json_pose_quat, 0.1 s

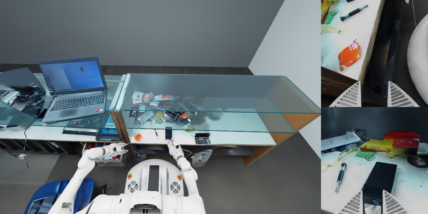R 525 -142 468, 86 27 -43, 30 -96 0, 28. L 455 250 451, 49 -49 -73, -87 -20 -45, 40. Camera -73 -58 1569, 68 1 -74, 1 -100 0
{"right": {"position": [0.525, -0.142, 0.468], "rotation": [0.080, -0.836, -0.126, -0.528], "gripper": 0.028}, "left": {"position": [0.455, 0.250, 0.451], "rotation": [0.014, 0.681, -0.632, 0.370], "gripper": 0.040}}

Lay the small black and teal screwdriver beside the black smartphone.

{"right": {"position": [0.530, -0.104, 0.474], "rotation": [0.078, -0.840, -0.133, -0.520], "gripper": 0.033}, "left": {"position": [0.447, 0.312, 0.432], "rotation": [-0.028, 0.672, -0.653, 0.347]}}
